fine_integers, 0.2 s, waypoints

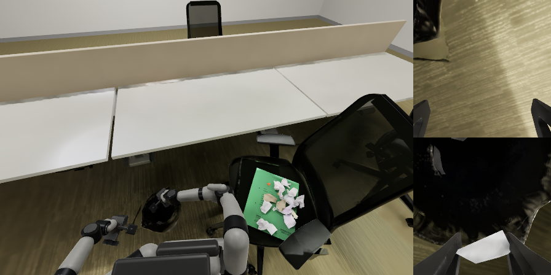R 385 195 339, 17 21 -96, 68 68 27, 40. L 174 379 460, 0 -1 -100, -98 17 0, 89. Camera -117 -48 1466, 68 -4 -73, -6 -100 0
38537,19537,33859,11582,28109,4034,3969,17412,37929,46010,20146,-23994,66,8885

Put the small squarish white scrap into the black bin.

38414,21816,32511,11439,28107,4516,0,17417,37920,46011,20150,-23986,89,8885
